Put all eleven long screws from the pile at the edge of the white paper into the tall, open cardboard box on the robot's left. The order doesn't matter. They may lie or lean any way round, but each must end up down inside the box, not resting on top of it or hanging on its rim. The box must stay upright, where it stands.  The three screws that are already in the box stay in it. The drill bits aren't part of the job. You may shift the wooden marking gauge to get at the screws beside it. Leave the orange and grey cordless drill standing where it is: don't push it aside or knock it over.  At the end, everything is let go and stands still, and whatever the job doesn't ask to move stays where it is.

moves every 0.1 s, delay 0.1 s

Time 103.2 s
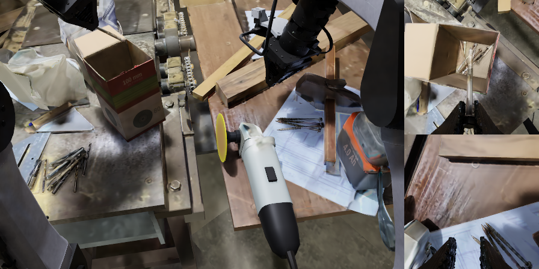C550 R531615382471596508577518561022 L447572375513591539576516437010

R504498476507453491500 L491565505471508510491
R504498479508453492500 L500567506472508509491
R505504484511455492500 L507558505479508509491
R508509491514458492500 L509549508485507508491
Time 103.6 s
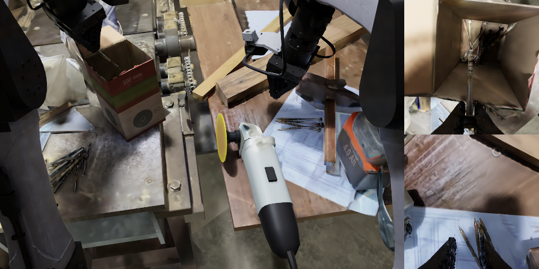C550 R533620379477597502547510588022 L443591385506598519571509430010

R510511513525464491500 L510544505488506507491
R511510536535469491500 L510543505490505506491
R511510510522476494500 L507539509495503504491
R512509479506482496500 L506535512500502501491
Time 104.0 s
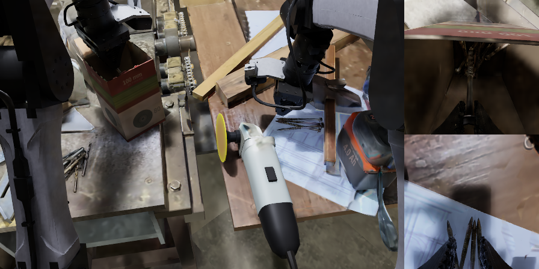C550 R536631378482598508516495599022 L448605390501599510566507425010

R508499475499488498500 L502532494495501500491
R505491483500492499500 L500531476487500500491
R504485494502496500500 L500522473487500500491
R503485494502497500500 L499514476489500500491
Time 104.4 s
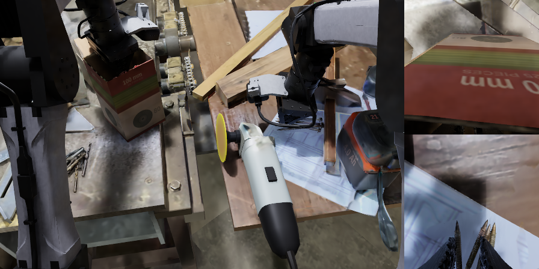C550 R537635374484598506505494600022 L449613392500599512565509424010

R503485494 L499511478490500500491
R503485494 L499509479490500500491
R503487494 L499508480491500500491
R503492494 L499508480491500500491
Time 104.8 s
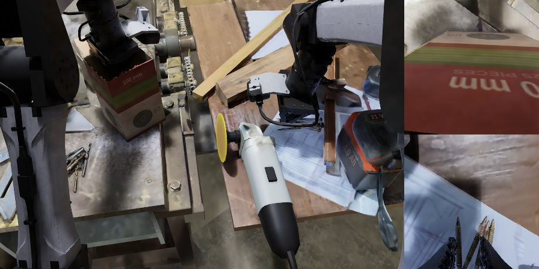C550 R537633374484598508503492600022 L449614391500599510565507424010

R502499494 L499508482491500500491
R501503495 L499504485493500500491
R500504495 L499502488495500500491
R500503496 L499502491496500500491
